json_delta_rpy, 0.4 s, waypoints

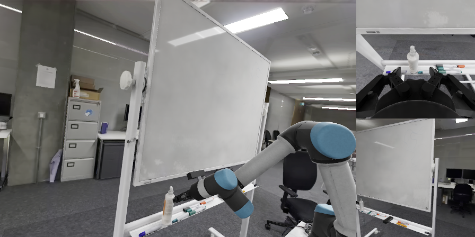R 454 496 150, 76 4 -65, 5 -100 0, 85. Camera -119 1051 568, 78 -63 -6, -61 -78 15

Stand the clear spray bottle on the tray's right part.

{"arm": {"position": {"x": -3.5, "y": 23.4, "z": -0.3}, "rotation": {"roll": -0.1, "pitch": -1.0, "yaw": 0.3}}}
